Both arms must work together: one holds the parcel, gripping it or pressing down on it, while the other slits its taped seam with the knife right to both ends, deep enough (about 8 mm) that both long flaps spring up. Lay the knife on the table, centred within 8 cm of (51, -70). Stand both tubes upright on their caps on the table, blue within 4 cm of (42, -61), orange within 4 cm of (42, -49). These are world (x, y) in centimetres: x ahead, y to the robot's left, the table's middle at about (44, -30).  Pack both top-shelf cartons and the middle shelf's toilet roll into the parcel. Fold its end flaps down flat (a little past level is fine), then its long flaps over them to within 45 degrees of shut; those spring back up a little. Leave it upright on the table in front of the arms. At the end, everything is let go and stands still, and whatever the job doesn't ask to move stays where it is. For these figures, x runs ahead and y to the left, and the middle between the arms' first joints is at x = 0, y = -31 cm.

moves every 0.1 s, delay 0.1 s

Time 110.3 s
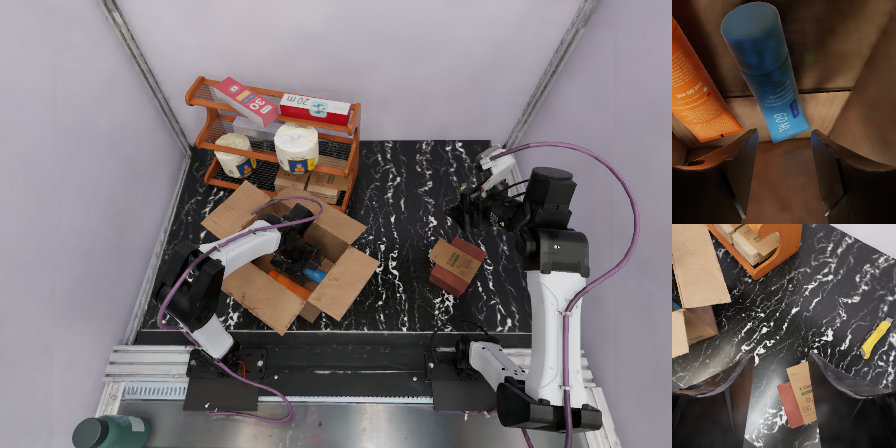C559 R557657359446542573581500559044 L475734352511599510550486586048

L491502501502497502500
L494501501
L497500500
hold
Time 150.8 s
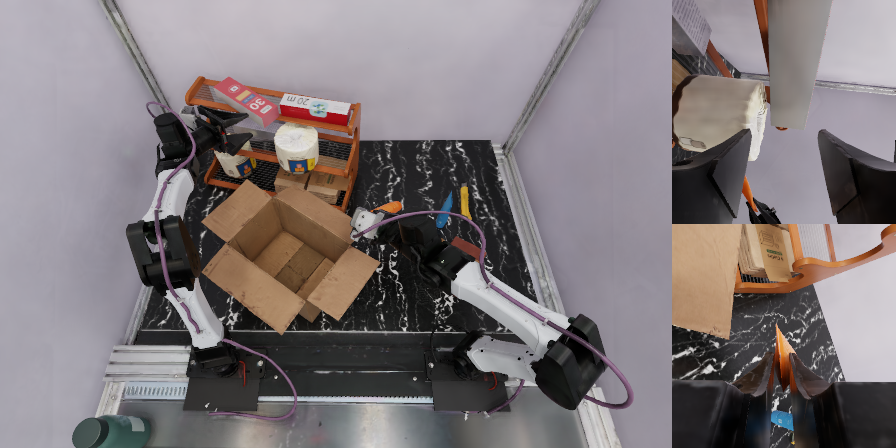C559 R520687372446537575537430561010 L433665429559511580504401511060

R519512521486518522491 L497500502
R518512520487518522491 L498503501
R518511520487518522491 L499504501
R518511521488517523491 L500504501
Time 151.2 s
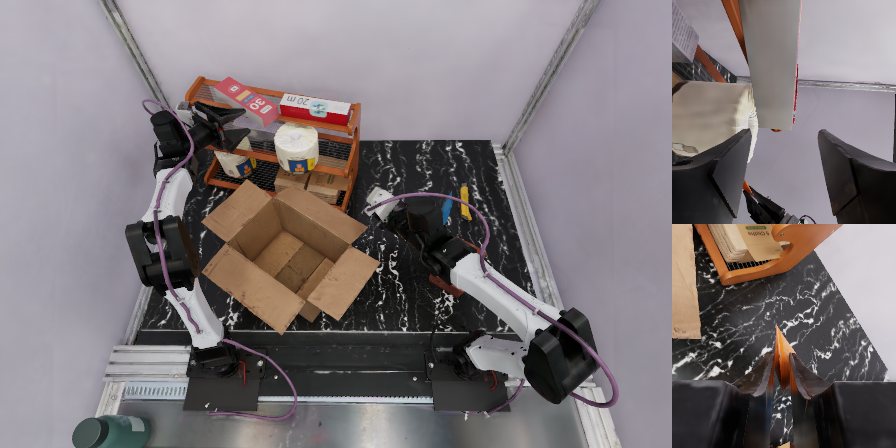C559 R528691380454538580559446560010 L432662429559509580504400507060

R518511522488518523491 L500504501
R518509522489518523491 L500503500
R517509522490518524491 L500502500
R517506524491517524491
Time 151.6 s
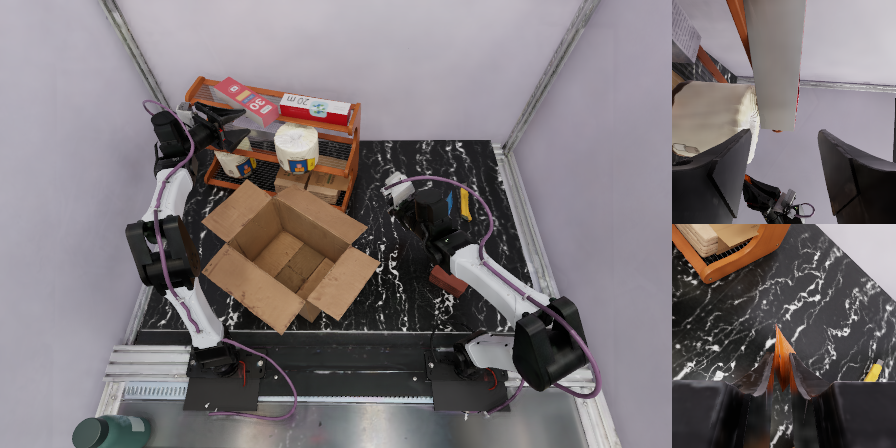C559 R535698386463542583578465552010 L432663429559509580504400508060

R517505526492518524491
R516504526493517524491
R508496520496513519491
R503496516499509516491
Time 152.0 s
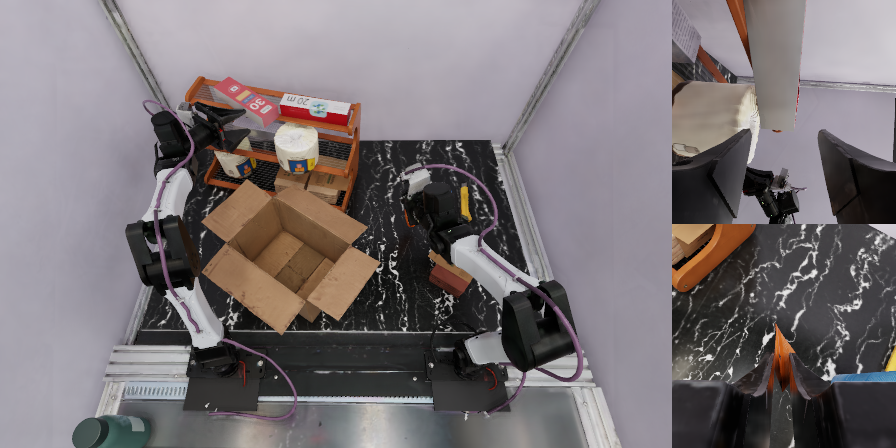C559 R543705393471546584591486539010 L432663429559509580504400508060

R499496513501507513491
R500499513501506512491
R500500509501504509491
R500503505500503507491
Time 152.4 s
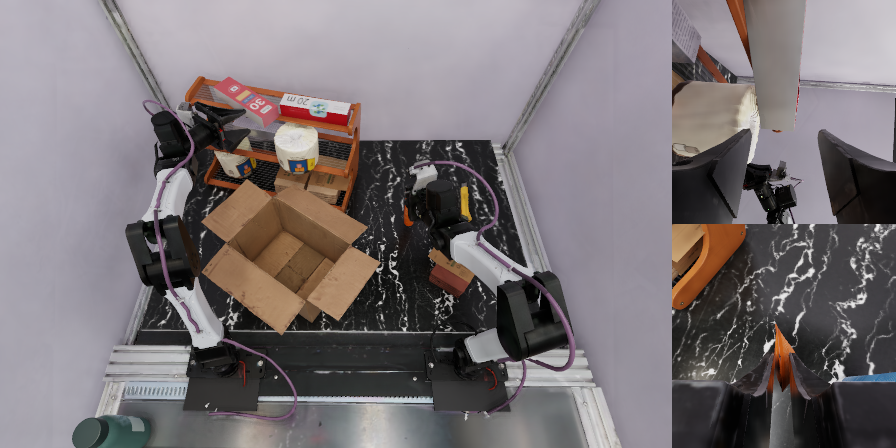C559 R545707397473544586595496532010 L432663429559509580504400508060

R498504502501502505491
R497508500500501504491
R498512499
R498509499
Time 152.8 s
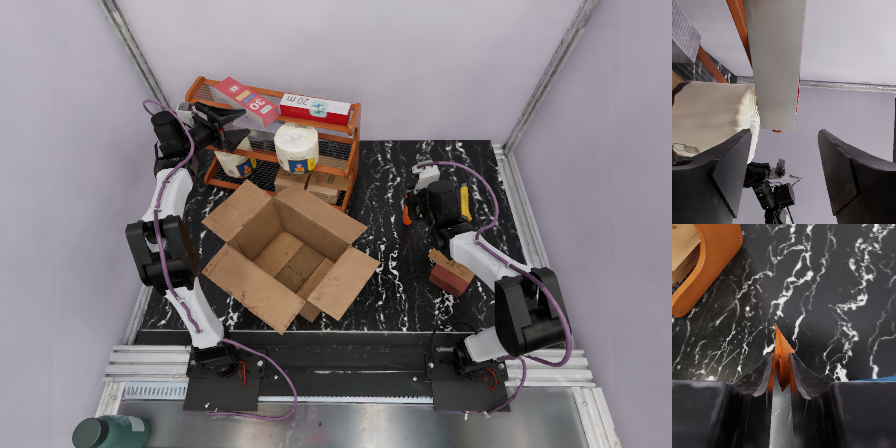C559 R545708397473542586595498531010 L432663429559509580504400508060

R498507499
R498507499
R498507499
R498507499
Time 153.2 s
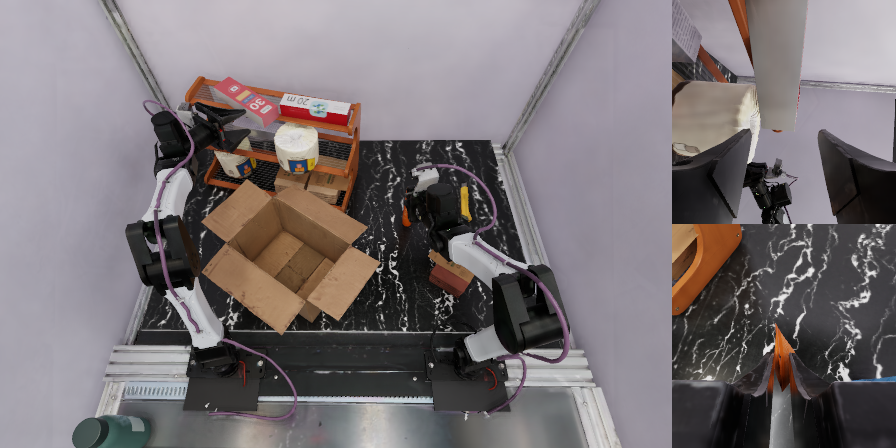C559 R545710397473542586595498531010 L432663429559509580504400508060

R498504499
R498501499
R498501499
R498502498
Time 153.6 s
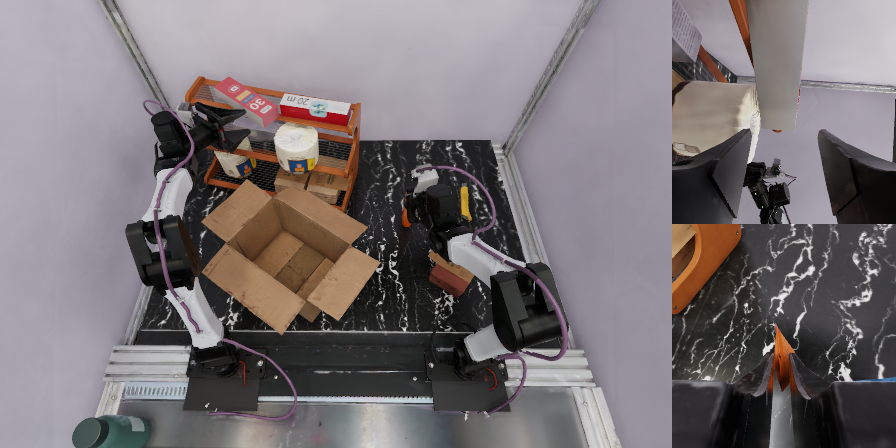C559 R545711398473542587595498531010 L432663429559509580504400508060

R498502498
R498502498
hold
hold
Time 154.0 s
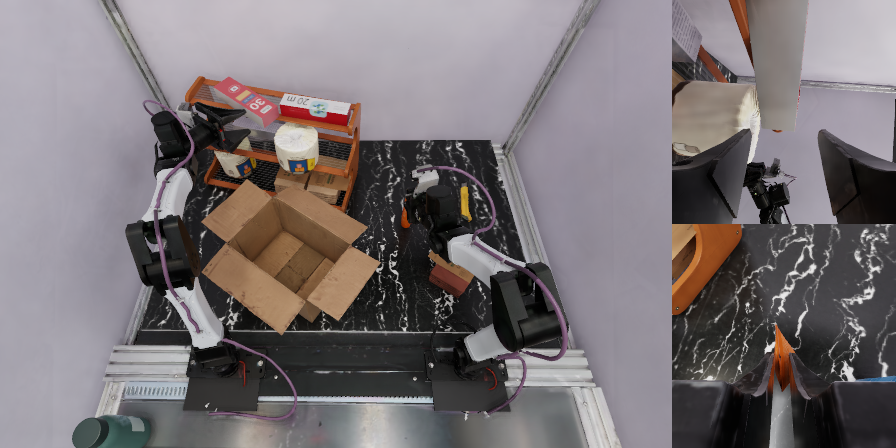C559 R545712397473542586595500530010 L432663429559509580504400508060

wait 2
R501503500
R501506500
R500506500
R500506500
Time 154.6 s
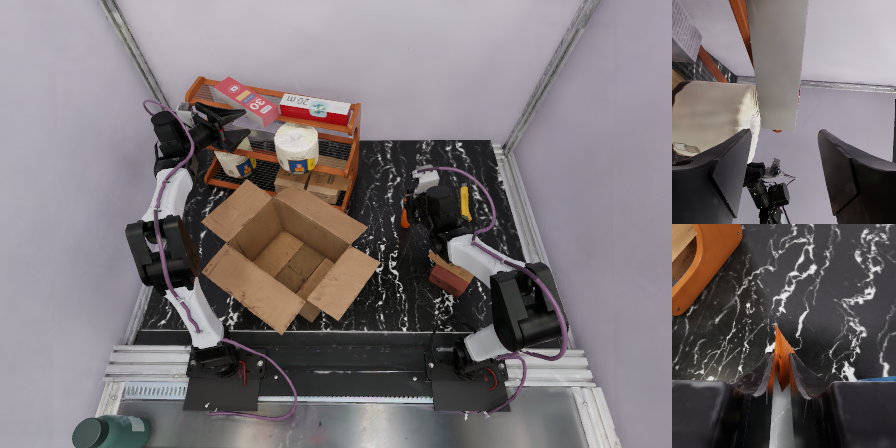C559 R544712397472541587595501530010 L432663429559509580504400508060

R500506499
R501506499
R500506498
R500506498
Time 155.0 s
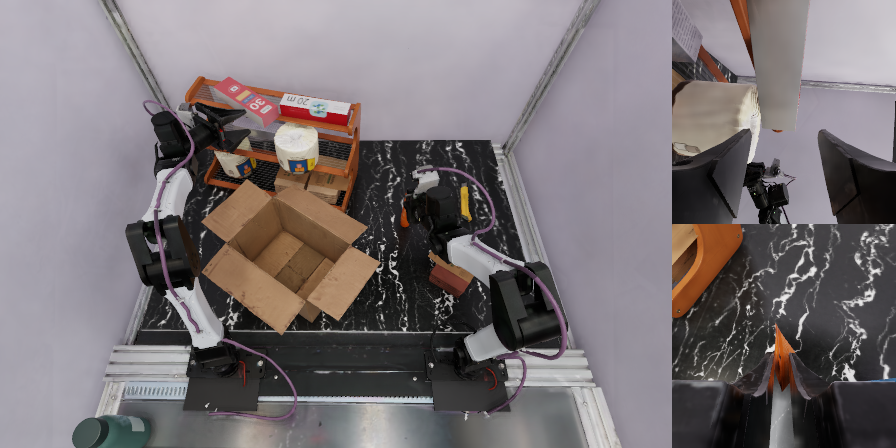C559 R544712398472541587595501530010 L432663429559509580504400509060

R500506498
R501506498
R501506498
R501506498
R501506498
R501506498
R501506498
R501505498
R501505498
R501505498
R501505498
R501505498
R504505499 L499499503
R507504501 L497499506
R508504502 L499499510
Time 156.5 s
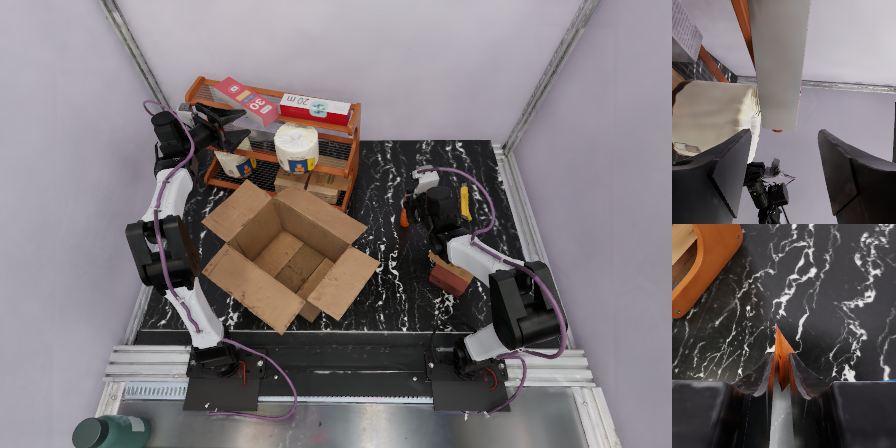C559 R544712398472540587595501530010 L432663429559509580504400509060

R510504503 L501499514
R508504502 L505498519
R507504502498501497491 L510495521
R506504501498501497540 L513493521
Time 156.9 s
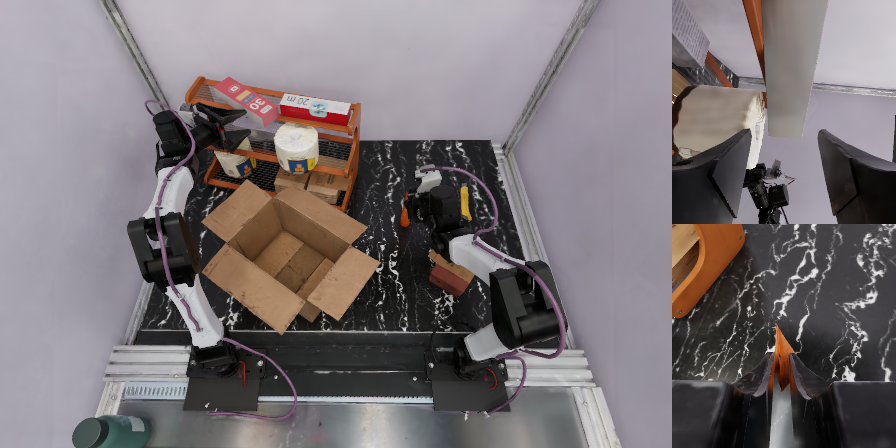C559 R545712398470540587595503532010 L431665432558511581504401510060

R506504501498501497540 L518493521
R506503501498501497534 L520494521
R505498501 L519494521
R507478493504501499500 L513494516
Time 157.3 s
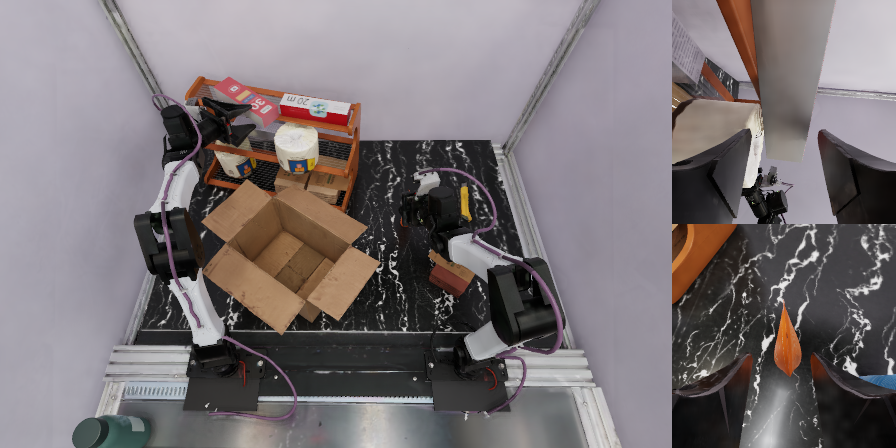C559 R546717397471546584595502532049 L435666437558510581505401510060

R508465483507501500500 L509493510
R507464484507501501500 L506492506
R508461478507500501500 L505491504
R508465476504499501500 L505490504
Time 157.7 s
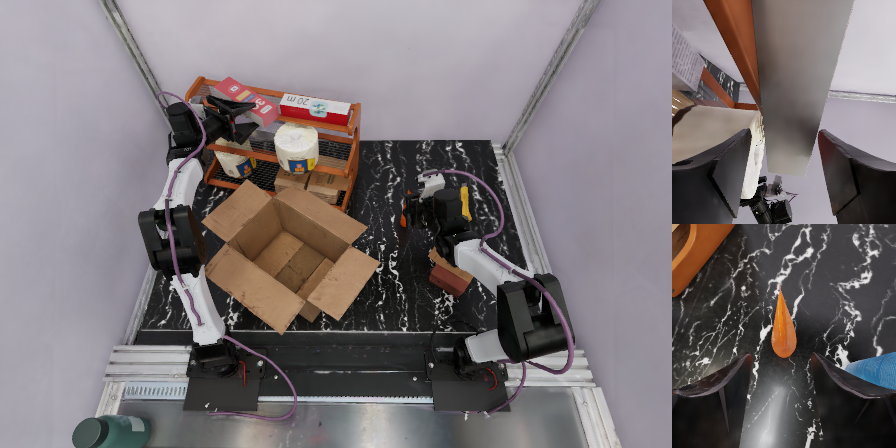C559 R548711393472544585595500531049 L436667440558511581505401510060

R508476477 L506490504
R506470476501496500500 L505492503
R503466476500492500500 L505497502
R502463475499490500500 L503501501
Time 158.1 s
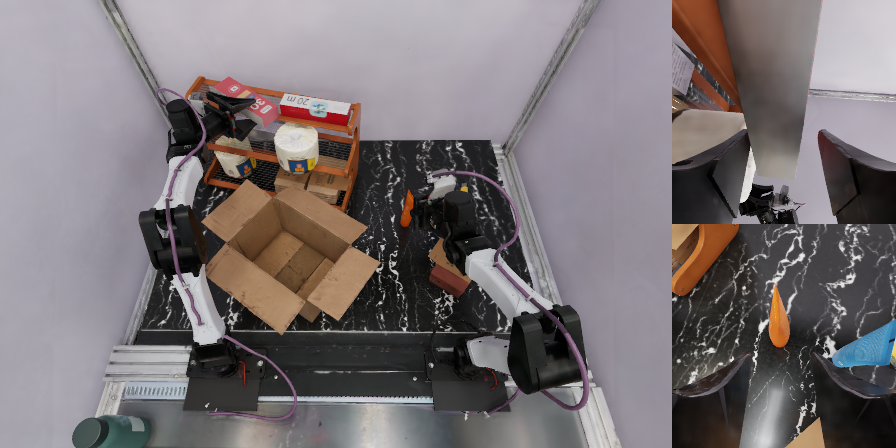C559 R552704386473544586595499531049 L437664440558509581504400508060

R500451476501488500500 L501502501
R499444477503487501500
R498445475503487501500
R498448473502486501500 L499498500
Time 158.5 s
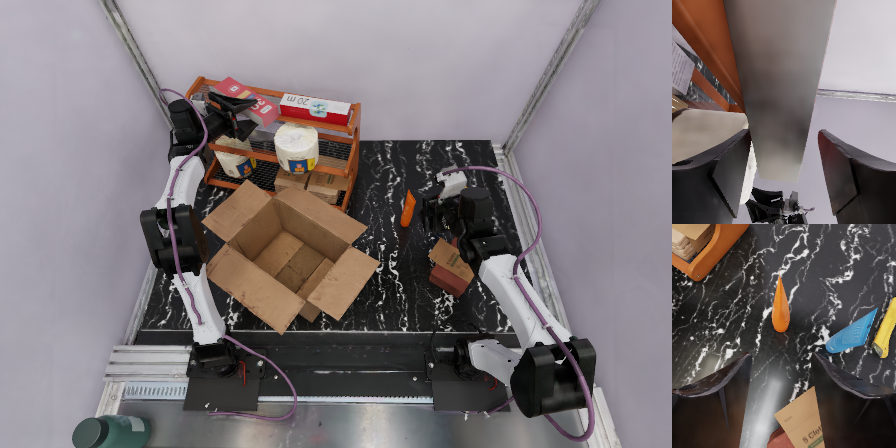C559 R555693379467546583593499537049 L437665441558510581504401509060

R497450471501486501500
R497451471501486501500 L499498500
R497451470502487502500
R497451469502487502500
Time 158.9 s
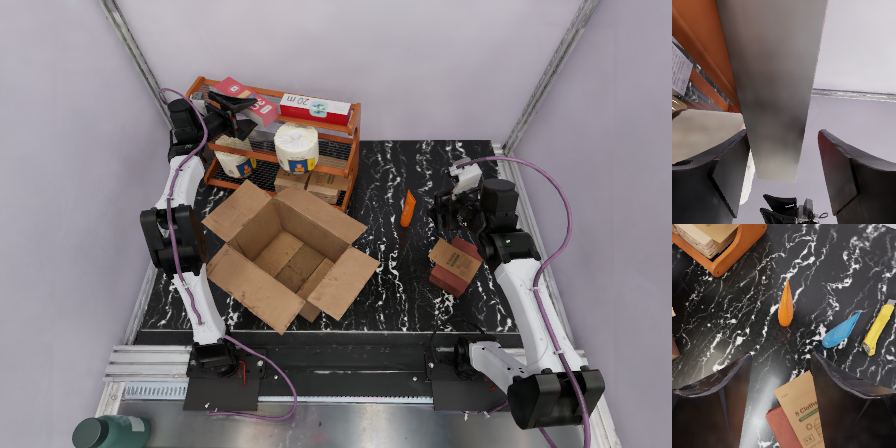C559 R557680373460546579589499545049 L437664441558509581504400509060

R497453470502488502500
R495462476503490502500
R494468478503490502500
R493474480502491502500
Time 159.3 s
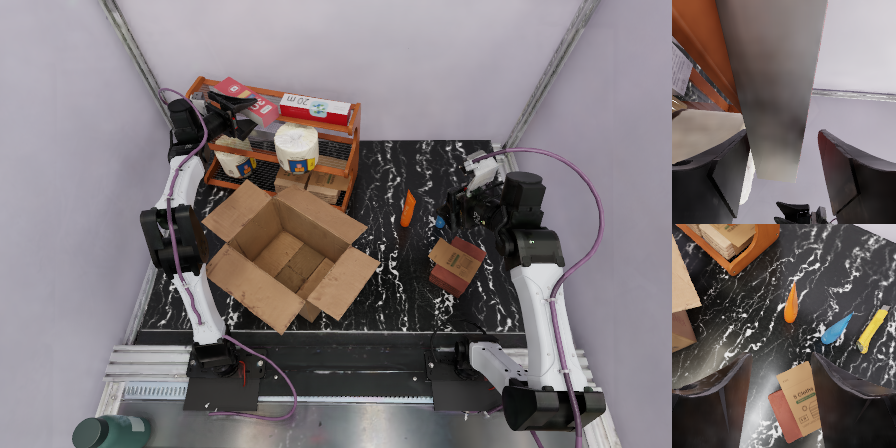C559 R558669366455546577586499551049 L437664441558509581504400509060

R495471483503492502500
R495470486504493502500
R495474488504494502500
R494478490504494502500
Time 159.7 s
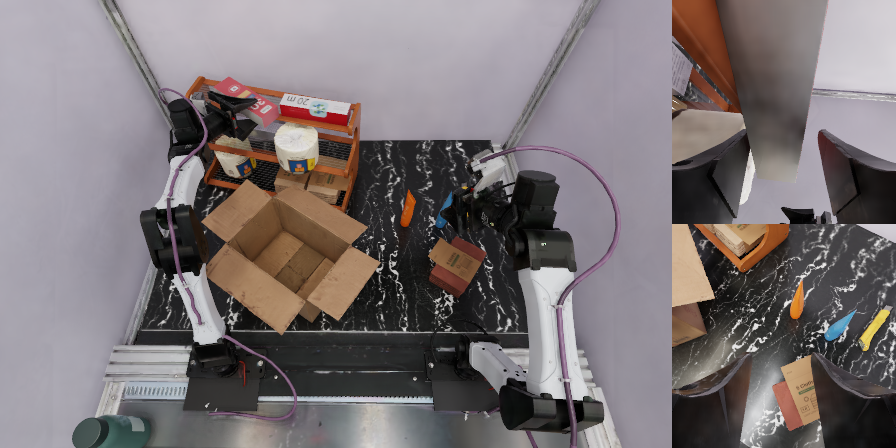C559 R559664362452546575584500554049 L437664441558509581504400509060

R494480491504495502500
R495480492504495502500
R495478493505495502500
R495478494505495502500
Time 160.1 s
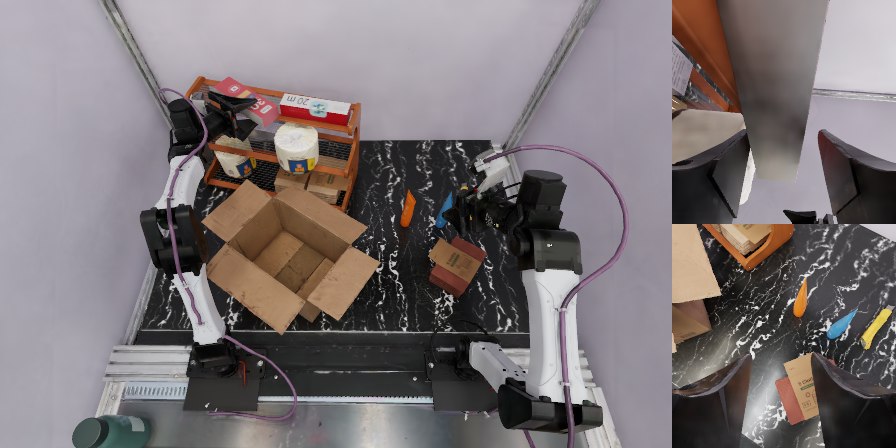C559 R559662360450546573583500556049 L437664441558510581504400509060

R494481495505495502500
R494484496504496502500
R494486497504496502500
R495485498505497502500
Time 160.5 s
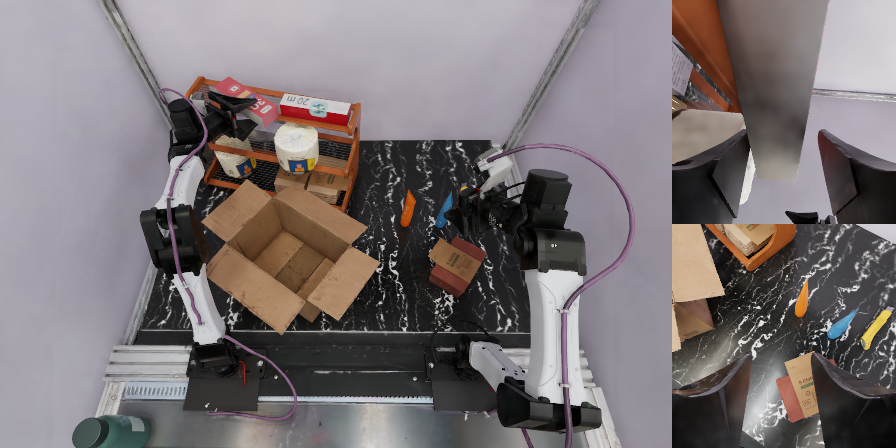C559 R559661359449546573582501557049 L437664441558510581504400509060

R495485499505497502500
R495484499505497502500
R495486499505497502500
R496489500504498501500
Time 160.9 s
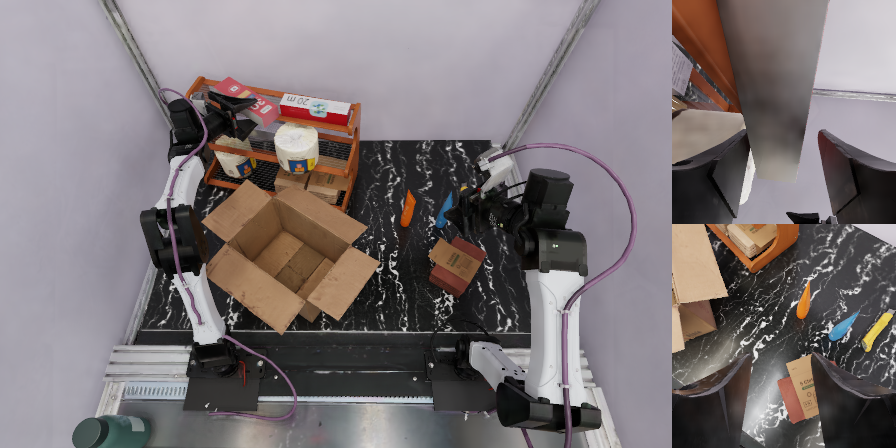C559 R558659359448544573581501558049 L437664441558510581504400509060

R498495500
R499496501
R500496501
R500497501
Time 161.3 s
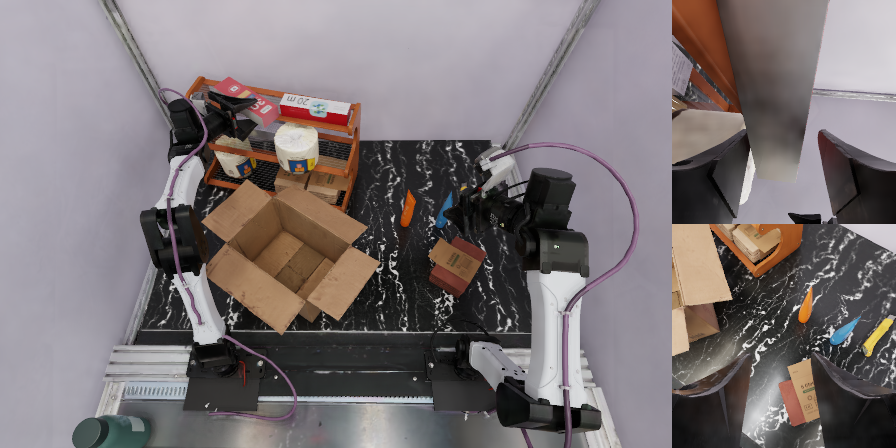C559 R558657358446543573581501559049 L437664441558510581504400509060

R500498501
hold
hold
hold
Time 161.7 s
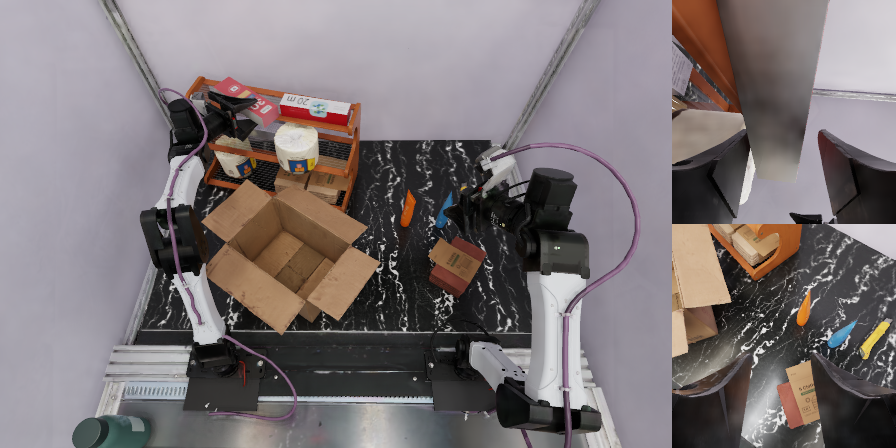C559 R558657359446542573581499559049 L437664441558510581504400509060

hold
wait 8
L500500500500500501460
L500500500500500501460
L500500500500500501460
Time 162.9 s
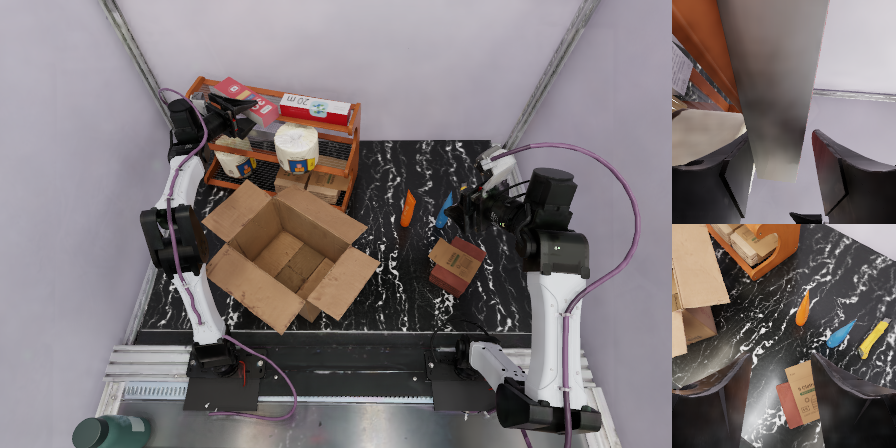C559 R558656359447542574581499559049 L437664441558510581504400509041

L500500500500500500467
L500499500500500500467
L500499500500500500467
hold
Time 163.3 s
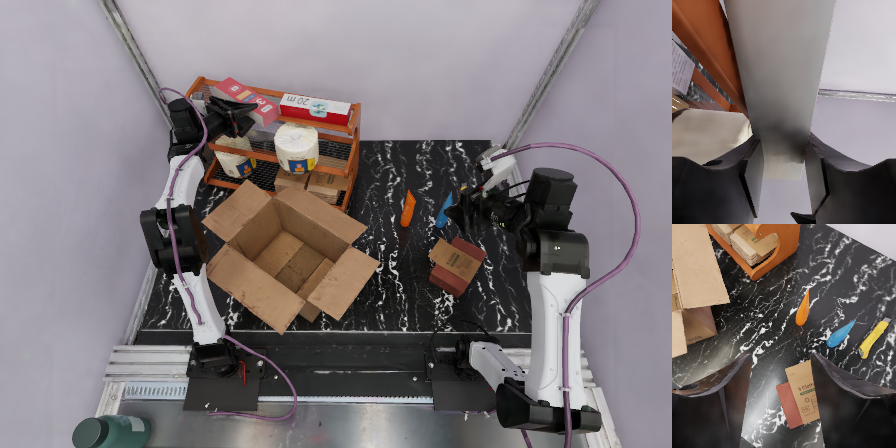C559 R558657359447542574581499559049 L437664441558510581505401509033

hold
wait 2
L500490498
L499481496
L496479482
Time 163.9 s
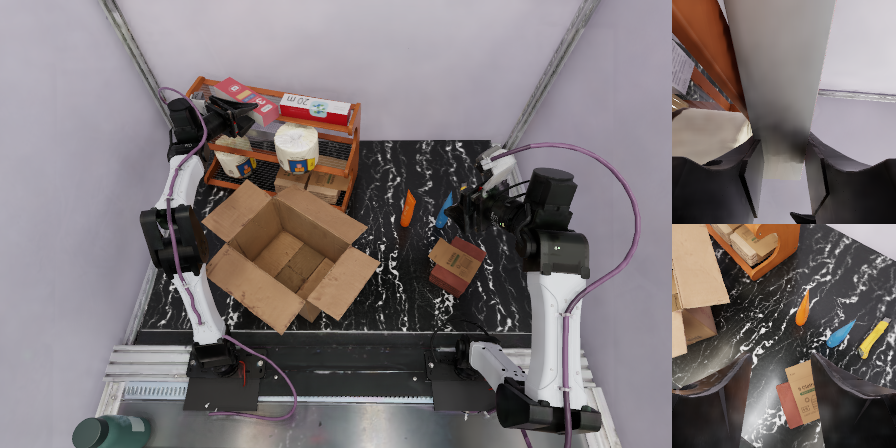C559 R558657359447542574581499559049 L437664441558511580505401510033

L492479468
L495484469
L495480458501500500490
L497477452501500500490
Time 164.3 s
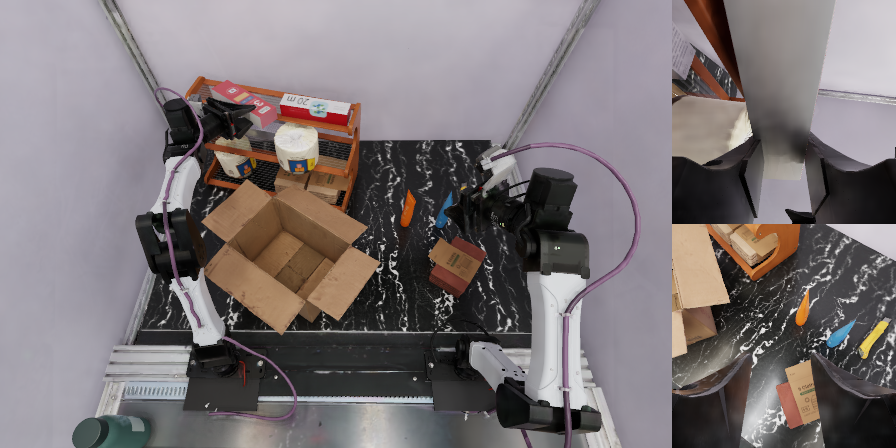C559 R558657359447542574581499559049 L436661436557513581504401512033

L499484453499500500490
L509482453495499500490
L516481455491498500490
L521487458487497500490
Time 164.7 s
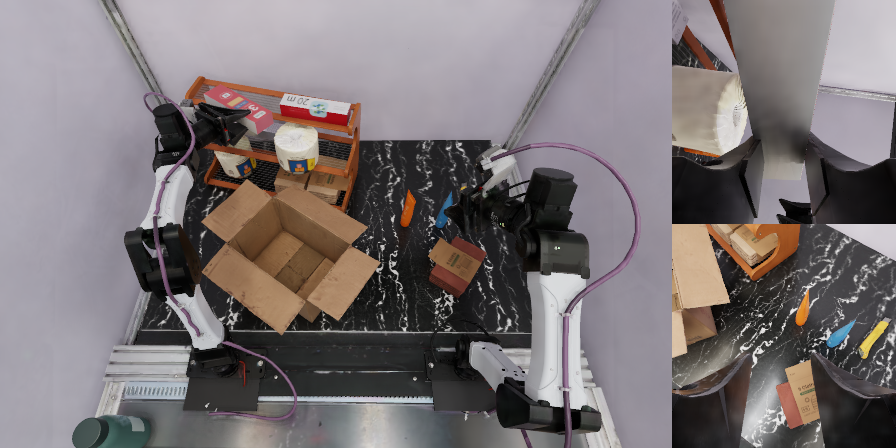C559 R558657359447542574581499559049 L436657425556515582504401516033

L526494457483496501490
L532502455480496502490
L530508458480496502490
L528511457479497503490
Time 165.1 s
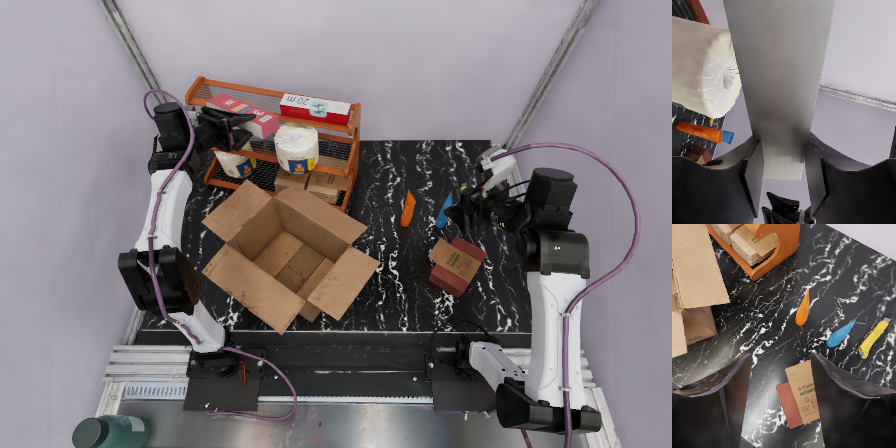C559 R558657359447542574581499559049 L443653414553527581504404529033

L526512457480497505490
L524512459481497505490
L525510457482498506490
L525506455483499507490
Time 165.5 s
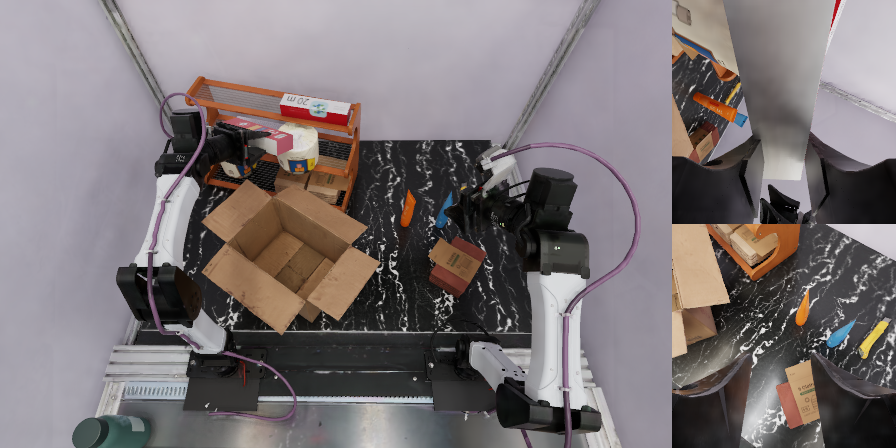C559 R558657359447542574581499559049 L452658404550546574508413549033

L522503457485500507490
L522506457485501508490
L521510456485501509490
L518511459486501509490
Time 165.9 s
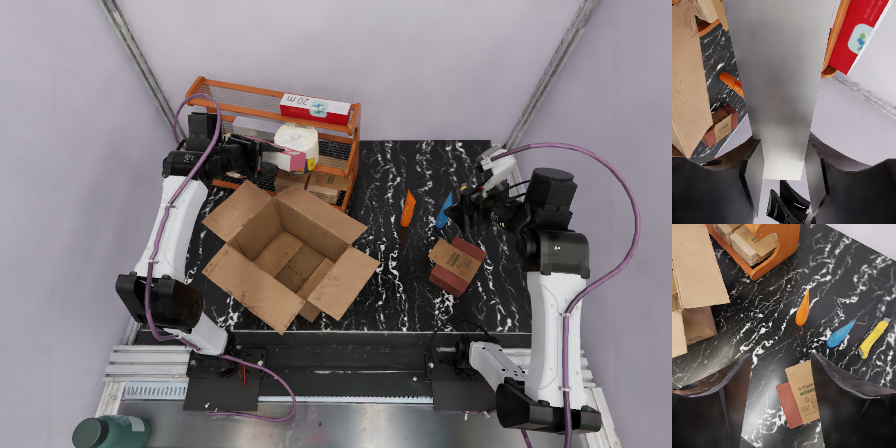C559 R558657359447542574581499559049 L460662393547561564515423562033

L518513457485502510490
L517513457485502511490
L514511462487502510490
L514516461486503512490
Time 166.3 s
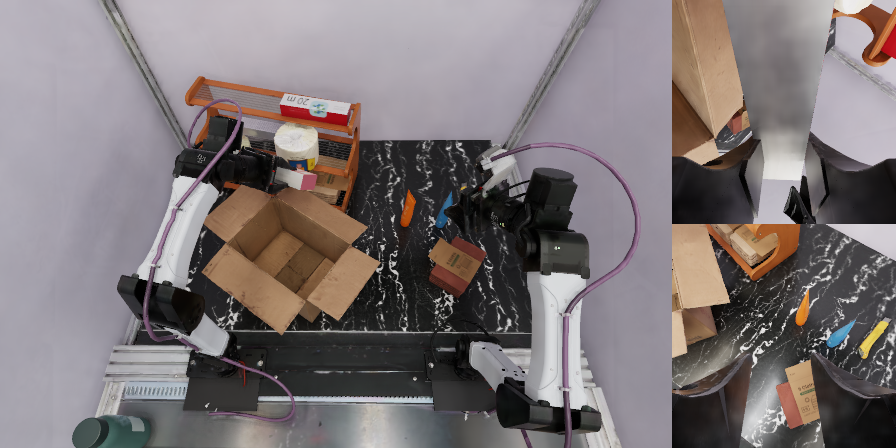C559 R558657359447542574581499559049 L467666383542574553526435571033

L513522461485503514490
L510520468487502512490
L509523469486503513490
L505521471487502513490
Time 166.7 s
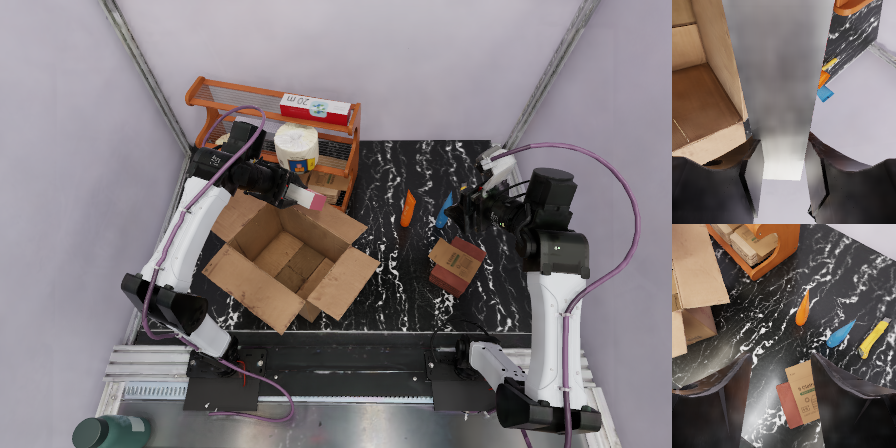C559 R558657359447542574581499559049 L472670372536584541538446575033

L504519473488502513490
L503515477490501510490
L501513479491501510490
L499512482493500509490
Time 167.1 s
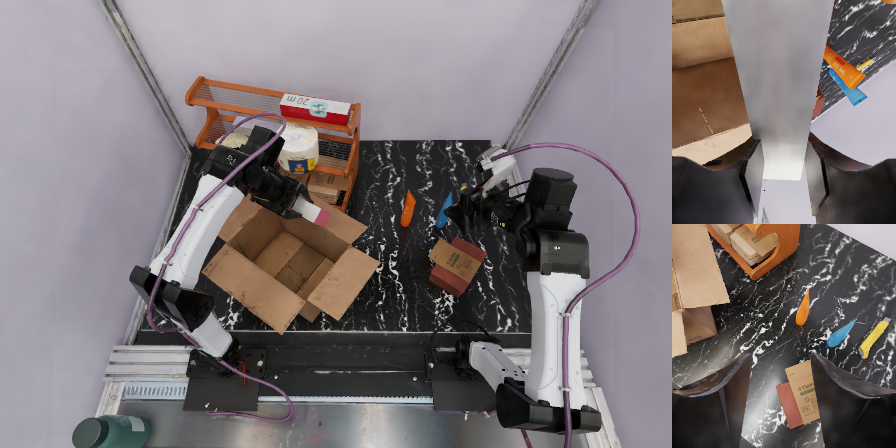C559 R558657359447542574581499559049 L475674366528590532547458578033

L500511483493500509490
L500511483494500508490
L499510485494500507490
L499509486494500507490
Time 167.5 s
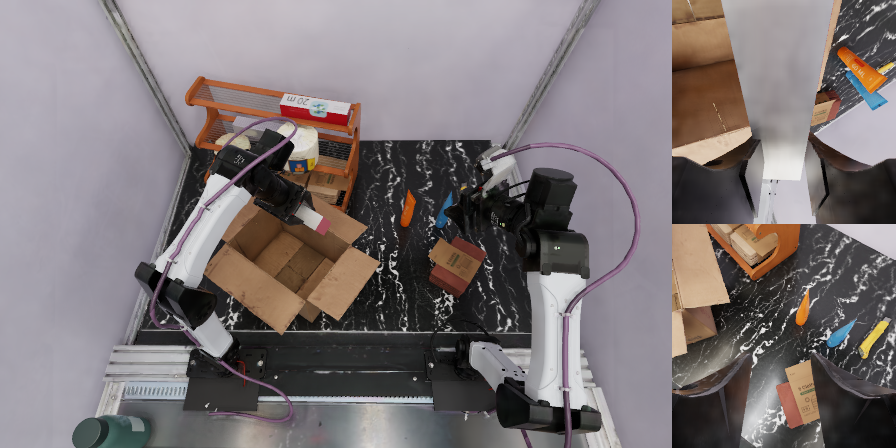C559 R558657359447542574581499559049 L475676363523593528552464578033

L499509486494500507490
L499509487495500506490
L498507489495499505490
L497505491496498504490
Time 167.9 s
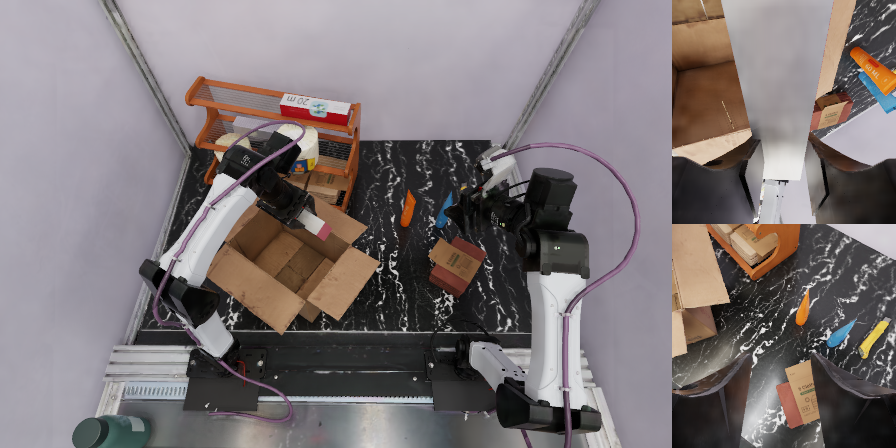C559 R558657359447542574581499559049 L476678361519595525555469578033

L497505493497498503490
L498504493497498503490
L498504493497498502490
L498504493497498502490
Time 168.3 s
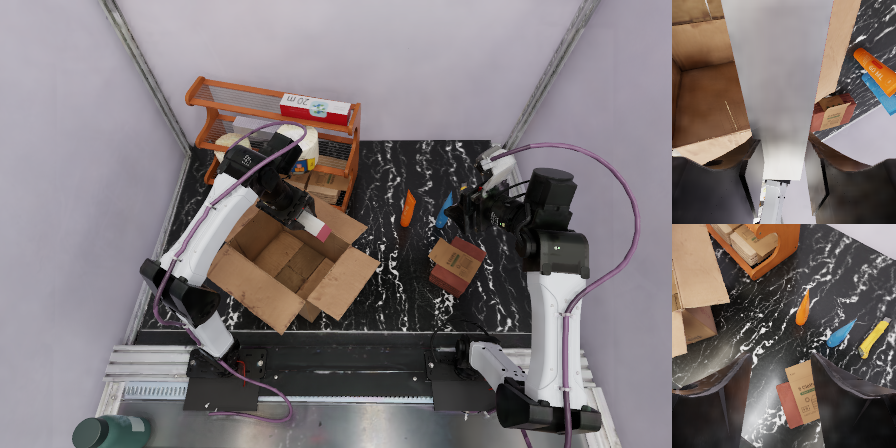C559 R558657359447542574581499559049 L476678360518595524555470578033

L498503494498499502490
L498503496
L498502497
L498502498
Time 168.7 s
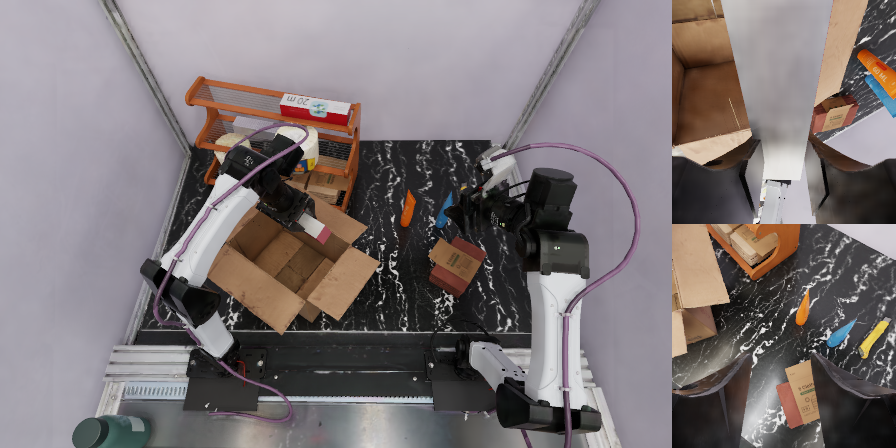C559 R558657359447542574581499559049 L476679359516596523555472579033

L499502499
L499502499
hold
hold
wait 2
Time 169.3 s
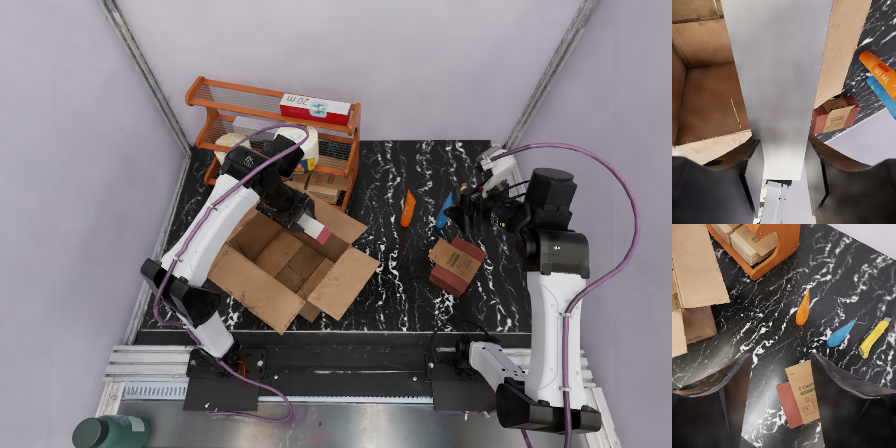C559 R558657359447542574581499559049 L476679359516596522555473579033

hold
hold
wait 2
L500513500498500501490
L500528501495500503490
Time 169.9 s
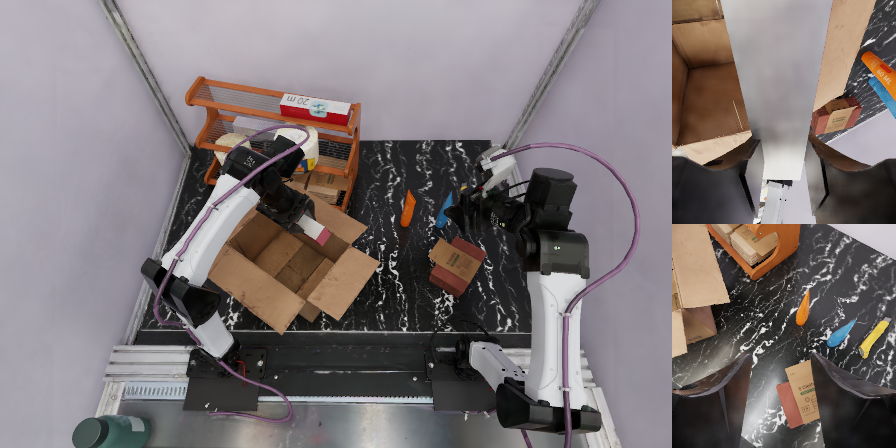C559 R558657359447542574581499559049 L475680358515596521555474579033

L500527501495500503490
L502531504496500504490
L503535507496501504490
L503531507496501504490
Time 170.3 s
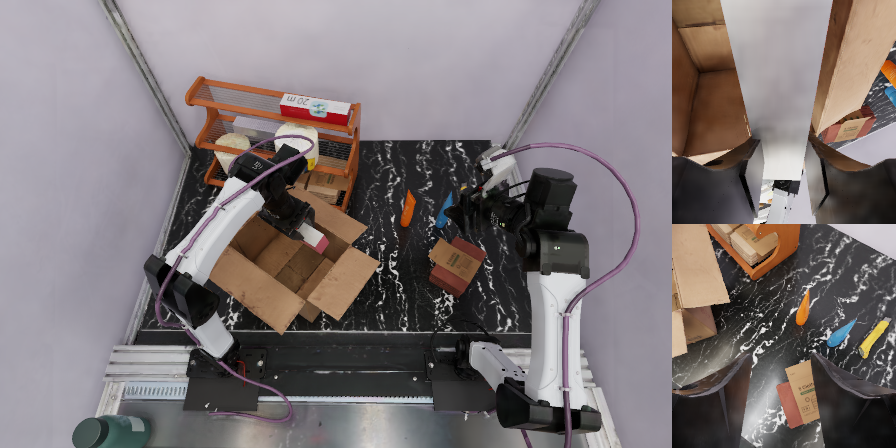C559 R558657359447542574581499559049 L474688357512598515556481581033

L503536506495501504490
L504540507495501505490
L503536505495501504490
L503538504494502506490
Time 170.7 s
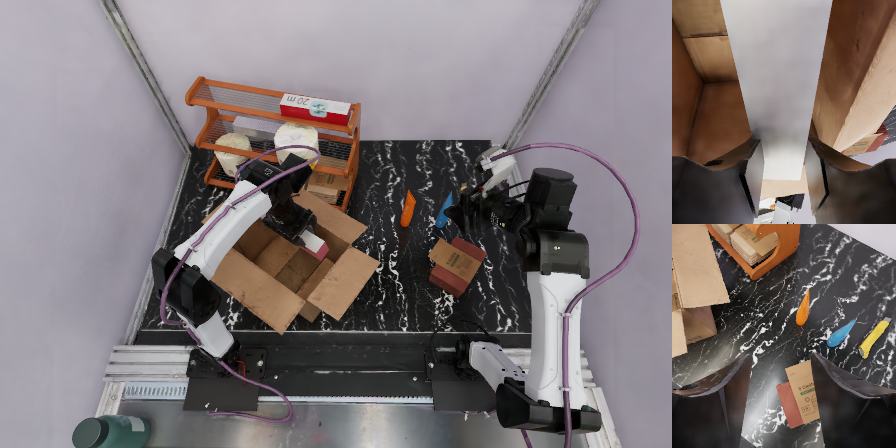C559 R558657359447542574581499559049 L474698357508599510556487582033

L503539504495503506490
L502543500494505508490
L501548498492506509490
L500547497492507507490
